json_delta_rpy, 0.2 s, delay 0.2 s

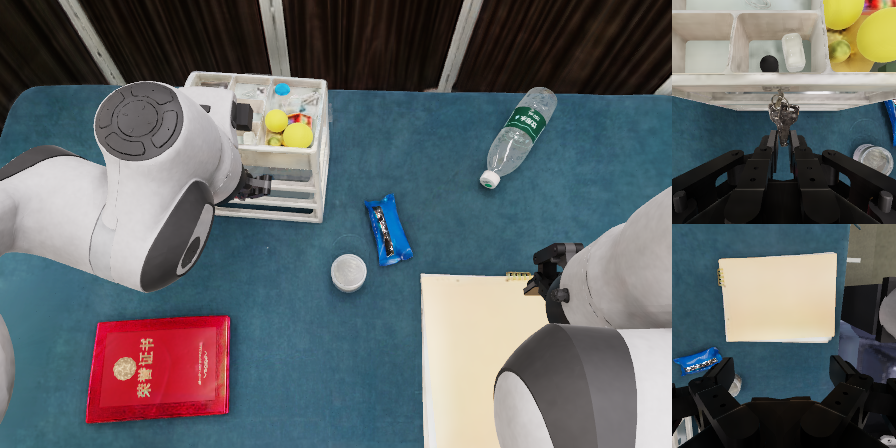R 329 -243 321, -1 1 -100, -100 1 1, 85. L 552 115 200, 26 -3 -97, -9 -100 1, 10. Camera 246 -31 858, 36 0 -93, -1 -100 -1

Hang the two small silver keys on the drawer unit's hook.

{"left": {"grip": 0.00}}
